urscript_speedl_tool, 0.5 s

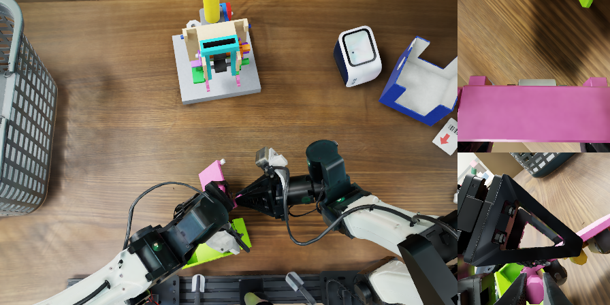R 25 785 139, -96 26 -8, 10 60 79, 13. L -33 815 155, 31 72 62, -68 62 -38, 61. Camera 903, 0 96 29, 100 0 0

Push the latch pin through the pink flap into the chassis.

speedl(in_tool([0.023, -0.003, -0.040, 0.03, -0.01, -0.04]), a=5) # right
rq_move(255) # right
speedl(in_tool([0.002, 0.000, 0.000, 0.01, 0.01, 0.01]), a=5) # left
rq_move(204) # left
